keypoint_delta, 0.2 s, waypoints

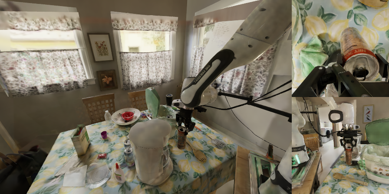R 210 460 535, -11 99 -6, 41 -1 -91, 57. Camera 662, -2 36 93, 100 7 0

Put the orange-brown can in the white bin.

R506447497509501499504501506
